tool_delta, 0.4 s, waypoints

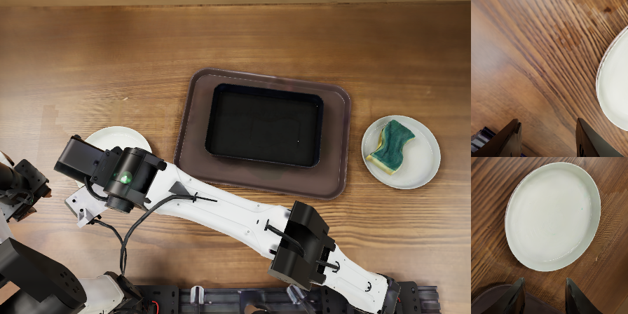R -226 739 203, -34 89 30, -58 -45 68, 27. L -391 770 163, 2 100 -2, 63 0 78, 36. Camera 904, 0 95 31, 100 0 0

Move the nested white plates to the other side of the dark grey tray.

R499497504501499500499 L500500500500500500501
